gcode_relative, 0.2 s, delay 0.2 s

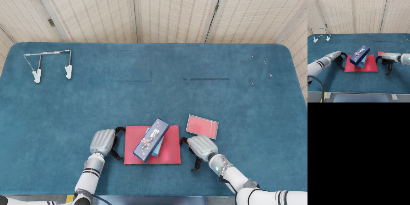R 328 -148 21, -34 58 -74, 93 34 -17, 104, tips -23 69 135, -35 161 136, -34 87 88, -48 86 75, -63 84 62. L 377 110 9, -2 -70 -71, 100 -1 -1, 105, tips 13 72 134, 26 168 135, 35 91 91, 42 91 65, 60 93 55. Camera 202 -11 863, 39 0 -92, 0 -100 1

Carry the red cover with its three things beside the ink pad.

T1 G91 G1 X0.0 Y-5.0 Z1.4 A0.1 B0.0 C0.0 S104.0
T2 G91 G1 X0.8 Y6.0 Z1.7
